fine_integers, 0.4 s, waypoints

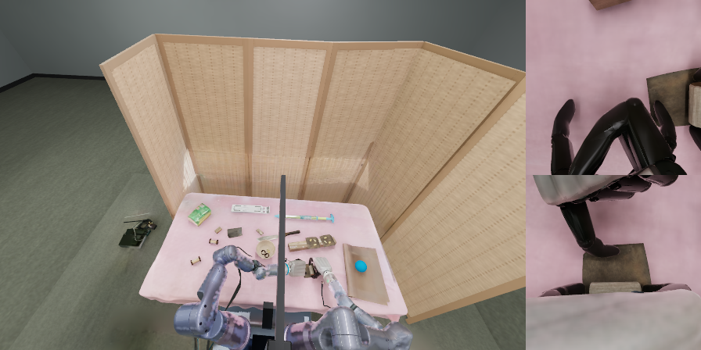R 345 -240 15, -7 52 -85, 99 14 0, 58, tips -12 87 125, -23 135 139, -28 80 91, -40 81 72, -56 80 65. L 341 -139 17, 1 10 -99, 2 -99 -10, 97, tips 38 69 132, 49 154 131, 42 81 77, 52 80 59, 66 80 48. Camera -103 27 1233, 69 4 -72, 8 -100 2
34454,-24003,1464,-17634,-20237,-4987,5834,-1199,8694,12454,-2325,13516,13920,-2848,7952,9054,-3980,8113,7213,-5645,7975,6543,34061,-13898,1680,-30409,-284,-126,9748,3847,6872,13176,4890,15358,13055,4176,8133,7652,5172,8011,5875,6577,8039,4805

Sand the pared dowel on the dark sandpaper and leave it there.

34436,-23838,1680,-17540,-20276,-5097,6611,-1199,8694,12454,-2325,13516,13920,-2850,7952,9060,-3978,8114,7210,-5645,7975,6543,34059,-13899,1679,-30351,-244,-53,10287,3845,6886,13170,4920,15234,13080,4172,8134,7646,5171,8012,5874,6577,8039,4805
